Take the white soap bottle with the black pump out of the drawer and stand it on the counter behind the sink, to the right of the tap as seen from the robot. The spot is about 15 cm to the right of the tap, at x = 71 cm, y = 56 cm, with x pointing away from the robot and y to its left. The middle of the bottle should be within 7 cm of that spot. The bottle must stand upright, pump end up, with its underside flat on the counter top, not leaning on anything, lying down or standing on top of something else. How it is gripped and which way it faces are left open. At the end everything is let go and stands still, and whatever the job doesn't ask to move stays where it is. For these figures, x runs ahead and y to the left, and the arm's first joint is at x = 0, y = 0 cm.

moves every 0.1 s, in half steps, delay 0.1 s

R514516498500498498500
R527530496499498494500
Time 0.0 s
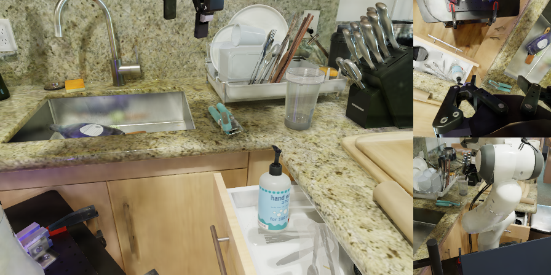C528 R493518379490597521440477577089e401444297

R554560492498494486500
R575584485497490479500
R594610480495486469500
R605624478494482463500
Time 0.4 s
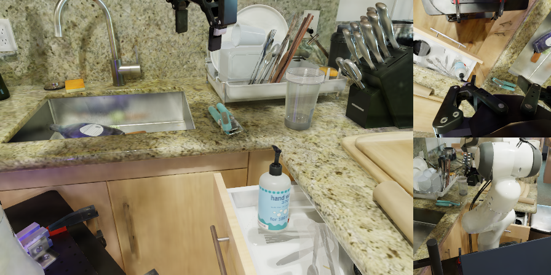C528 R500525379496598520438482576089e404443299

R605628478492480458500
R600628479492480458500
R594624482494480459500
R591620486494480461500
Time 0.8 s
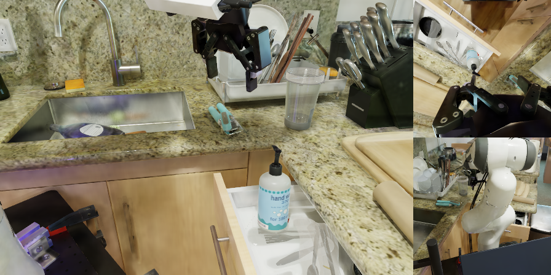C528 R515543377514597517430497571089e411440306

R583618489493482465500
R578616492494484471500
R563602496495488479500
R553586498496490487500
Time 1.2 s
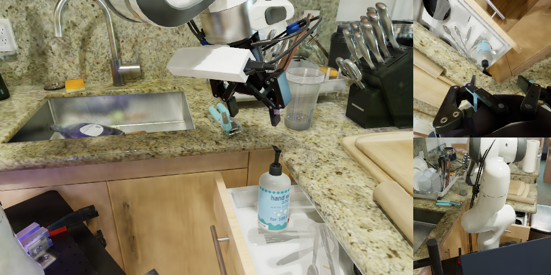C528 R527560376529594517426511566089e423439316

R535554497495494491500
R524524500499496494500
R518504503501496496500
R514492502501496496500
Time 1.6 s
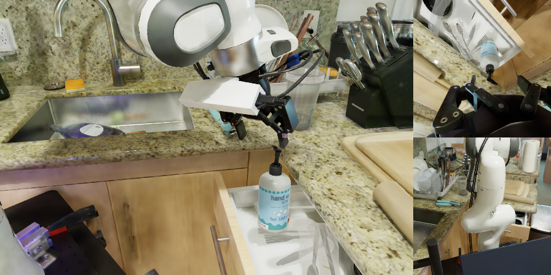C528 R531570376531594516425514564089e432439324

R510492502
R506494501
R504496501
hold
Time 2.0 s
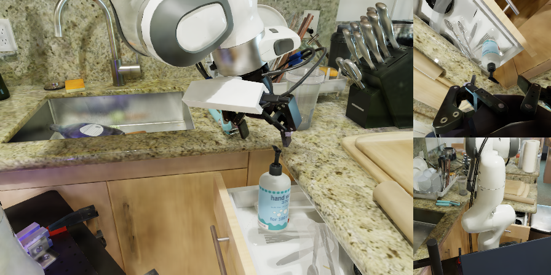C528 R532570376532593516424515564089e433440324

hold
hold
hold
hold
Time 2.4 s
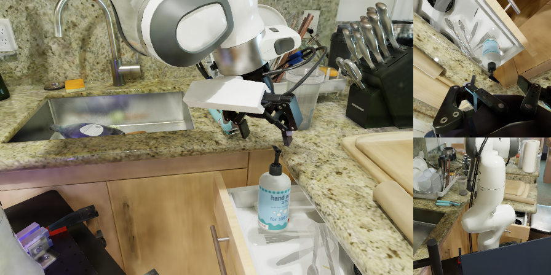C528 R532569376532593516424515563089e433440324

R506516503
R511534506502500502500
R517548509
R523558510502500502500
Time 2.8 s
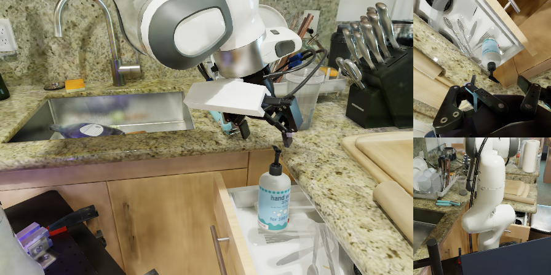C528 R533571376532593518424514564089e434440326

R528564513500500502486
R532566513500500502486
R532568517498498500489
R531568521
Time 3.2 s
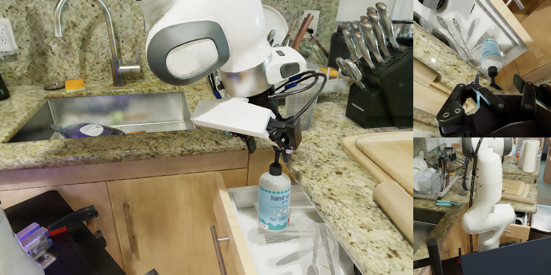C528 R535579377531593519424512564075e440442334

R528560516
R526552514
R521534509500500502460
R515518508502500502460
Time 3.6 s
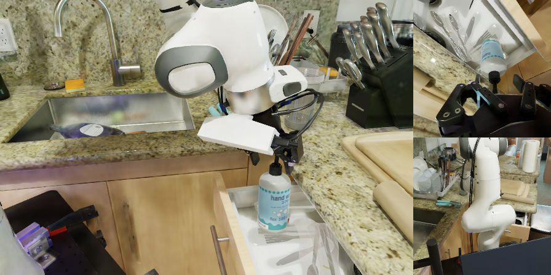C528 R538587379531593518424513564073e447446341

R511508510502500500460
R507502509502500500460
R503500509502500500460
R503502509502500500460
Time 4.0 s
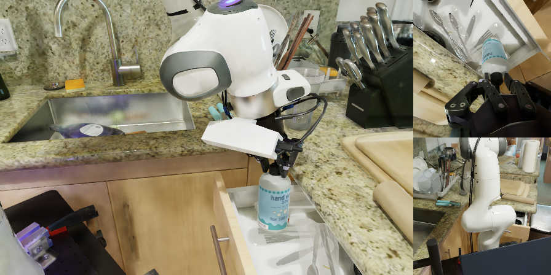C528 R539588379531593518424513564034e450447342

R503502507502500500471
R501502504500500500473
R502502502500500500473
R500502500500500500473
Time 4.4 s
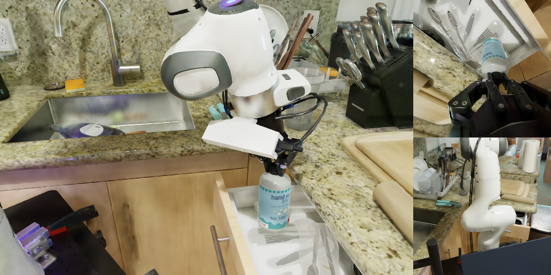C528 R539588380531593519424512564027e450447342

hold
hold
hold
hold
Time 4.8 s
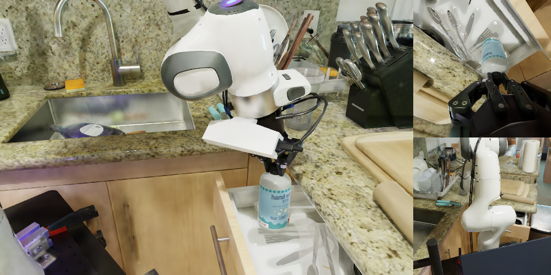C528 R539588380531593519424513564027e450447342

R498492500
R498484500
R496462499
R494442499
R484422501
R469410503503502505490
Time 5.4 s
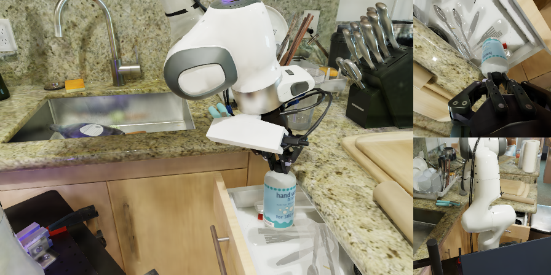C528 R542585379533593517424516563027e449447341

R458410499505502507490
R452416497505504507490
R455440493505504507490
R459462494505504507490
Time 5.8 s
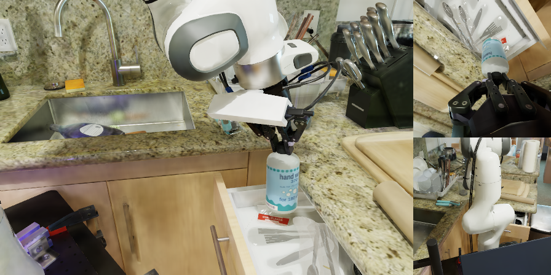C528 R542575380534593518423516562027e442443335

R464480494503504509490
R468490495501502508490
R472492496501502506490
R474490496501502506490
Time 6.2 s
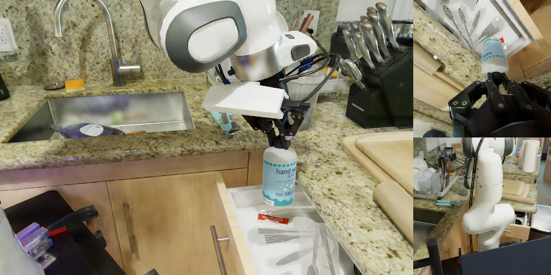C528 R540572380533593518424515563027e439441331

R478490497
R484490498
R492492499
R496496499
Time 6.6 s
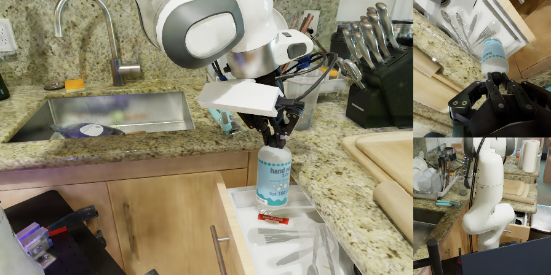C528 R537571379531593518424513563027e437441329

hold
R502504500
R504504501
R506504501
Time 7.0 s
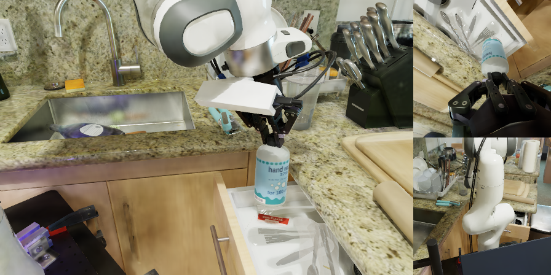C528 R536571379530593519424512564027e436441328

R506504501
R506504501
R506504501
R506504501
R506504501
R506480501
R506456501
R500412510
R492376513
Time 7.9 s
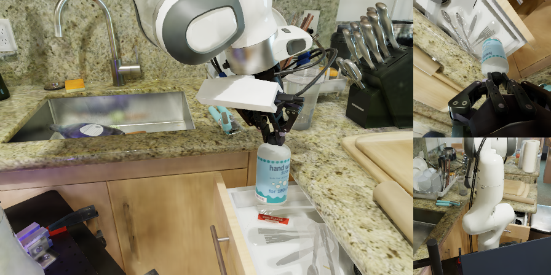C528 R537569380530594518423513563027e435440327

R471354542504496501490
R453350570506494499490
R431378605506490501490
R419412627504490501490
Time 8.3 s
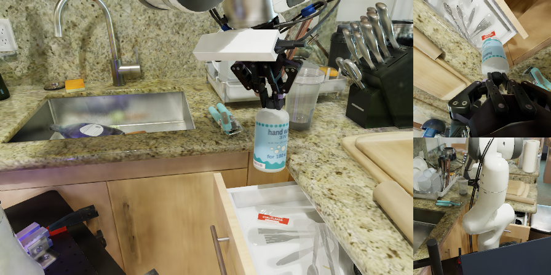C528 R534551388530593520422512561027e428439320

R413450640502488502490
R414476648502486502490
R420492651502486502490
R424498652502486502490
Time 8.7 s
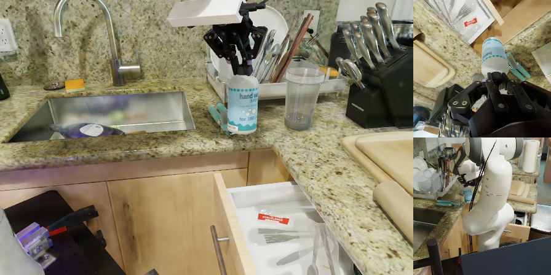C528 R521542410528593525417510555027e424439319

R427502657502486502490
R428504661503484505490
R430504665505484505490
R429504667505484505490
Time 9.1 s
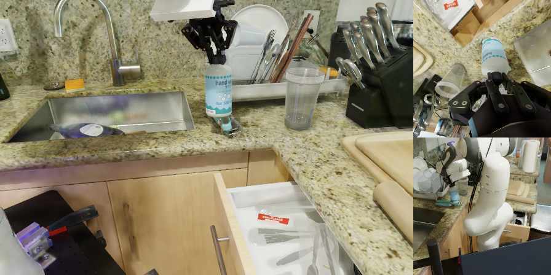C528 R508541432525592529412509547027e426439327

R429504669505484505490
R429504671505484505490
R429504671505484505490
R429504671505484505490
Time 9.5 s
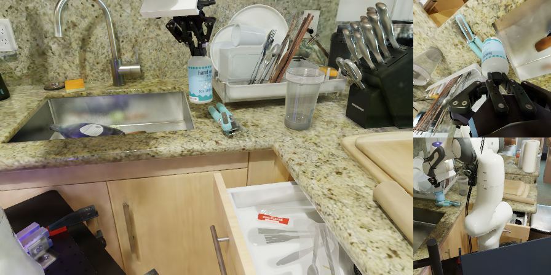C528 R496541456521592533408507539027e429441338

R427504671505484505490
R424506672505484507490
R424506672503484507490
R426506673503484507490
